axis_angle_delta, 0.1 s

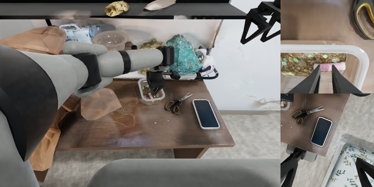R 477 -298 339, 13 14 -98, 35 -93 -9, 89. L 535 -15 47, -1 0 -100, -98 -20 1, 17. Base. Camera 62 58 527, 69 -1 -72, 0 -100 1

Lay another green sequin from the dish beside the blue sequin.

right position: 0.0 0.0 0.0; rotation: 0.88 -0.44 0.20 0.1
left position: 0.0 -0.1 -0.2; rotation: -0.33 0.86 -0.39 0.1; gripper: 1.7
